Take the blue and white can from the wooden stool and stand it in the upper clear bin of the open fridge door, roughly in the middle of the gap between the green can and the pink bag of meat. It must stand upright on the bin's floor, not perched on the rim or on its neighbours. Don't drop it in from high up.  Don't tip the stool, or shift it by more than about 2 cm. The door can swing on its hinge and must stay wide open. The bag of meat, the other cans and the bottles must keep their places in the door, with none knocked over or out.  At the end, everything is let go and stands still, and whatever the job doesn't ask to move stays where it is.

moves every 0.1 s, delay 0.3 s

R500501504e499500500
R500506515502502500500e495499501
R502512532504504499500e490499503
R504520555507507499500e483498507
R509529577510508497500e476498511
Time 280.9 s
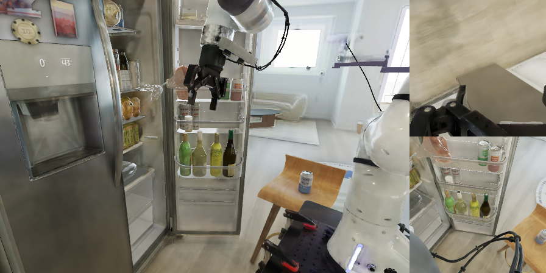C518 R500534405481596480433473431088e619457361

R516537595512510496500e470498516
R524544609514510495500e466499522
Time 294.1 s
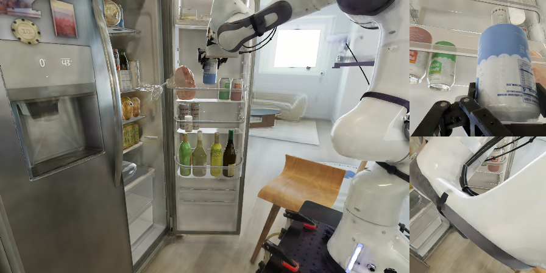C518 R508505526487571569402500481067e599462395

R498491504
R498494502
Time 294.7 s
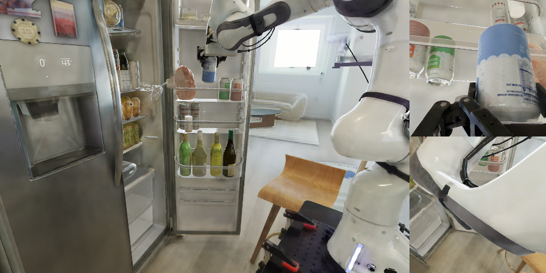C518 R507502528487570570402500482067e598463397

hold
hold
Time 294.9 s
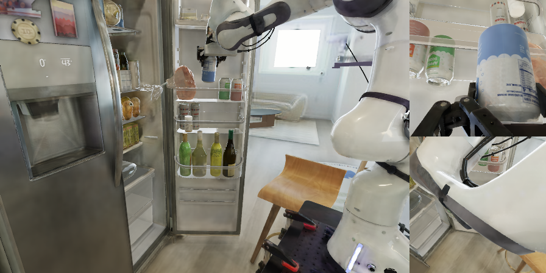C518 R507503528487570570402500482067e598463397

hold
R501500513505501500490
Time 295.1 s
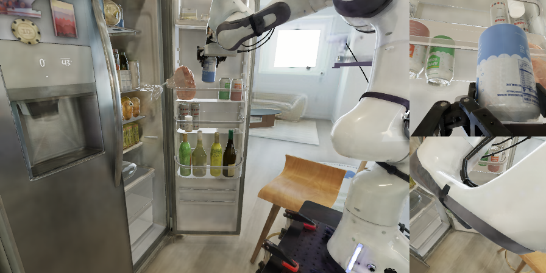C518 R507503528487570570402500482067e598463397

R501501526509502501490
R500502540510502502490
R497503549509500503490
R494503549507499503490
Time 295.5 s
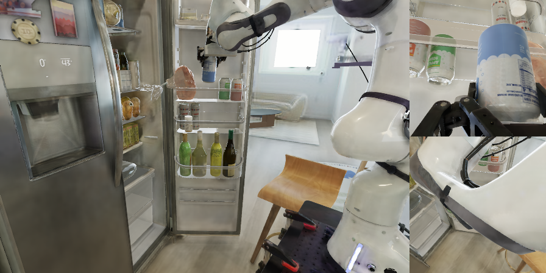C518 R508502530489568573401501484067e598464398

R492502551504498503490
R490500551503498503490
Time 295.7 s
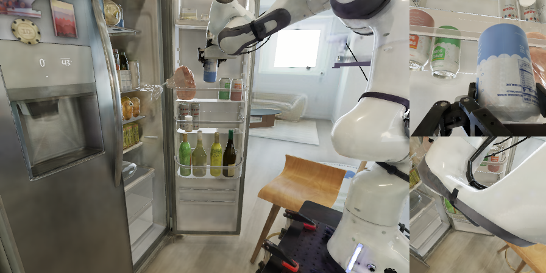C518 R509503536490564576401502485067e598465402

R489499551502498502490
R489501550501497501490
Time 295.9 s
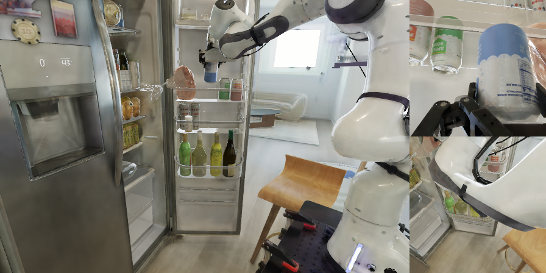C518 R510504543490562578401502486067e598468407

R490503548500497499490
R491511540499497499490
